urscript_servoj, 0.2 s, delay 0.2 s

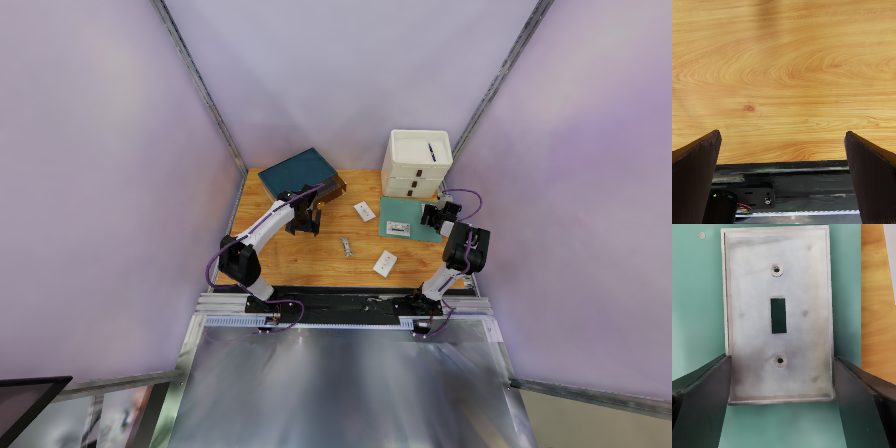R joints -21 103 50 14 -11 -8, 418 -438 33, 77 -9 -63, -13 -99 -1, 69. L joints -28 92 80 -65 -6 -23, 272 168 144, 24 -1 -97, -7 -100 0, 85. Camera -158 25 954, 50 1 -86, 2 -100 0
servoj([-0.3691, 1.7980, 0.8660, 0.2363, -0.1980, -0.1400]) # right
rq_move(48) # right
servoj([-0.4820, 1.6049, 1.3959, -1.1352, -0.0996, -0.3969]) # left
rq_move(1) # left

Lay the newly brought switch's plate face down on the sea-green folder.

servoj([-0.3691, 1.7980, 0.8650, 0.2384, -0.1980, -0.1408]) # right
rq_move(0) # right
servoj([-0.4820, 1.6049, 1.3959, -1.1360, -0.0996, -0.3969]) # left
rq_move(0) # left
